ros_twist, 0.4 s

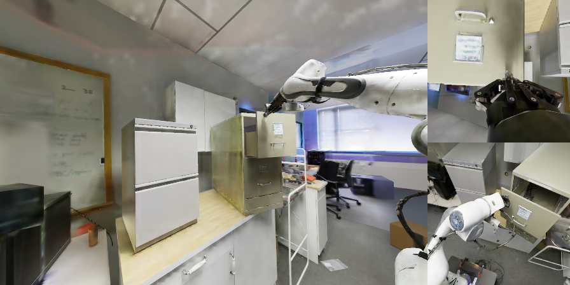R 527 -239 717, 88 -23 -42, 24 97 -3, 0. Camera 49 521 540, 81 -59 2, -59 -81 -3

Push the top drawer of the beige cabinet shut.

twist: {linear: {x: 0.167, y: -0.045, z: 0.002}, angular: {x: -0.05, y: -0.16, z: -0.03}}
gripper: {position: 0.000}
